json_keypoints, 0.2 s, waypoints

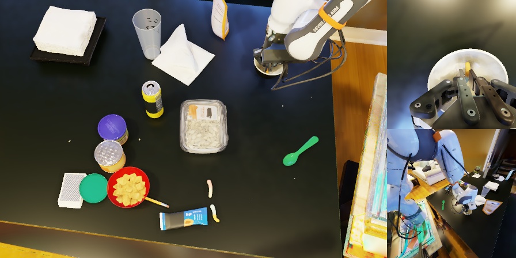R 478 -188 37, 0 0 -100, 93 37 0, 13. Camera 463 601 1011, 16 -43 -89, -93 -36 1
{"arm": {"points": [478.0, -188.3, 156.5, 462.5, -194.3, 36.5, 493.5, -182.1, 36.5]}}

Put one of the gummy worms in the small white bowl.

{"arm": {"points": [478.4, -188.3, 156.5, 448.0, -199.5, 36.6, 508.0, -176.9, 36.4]}}
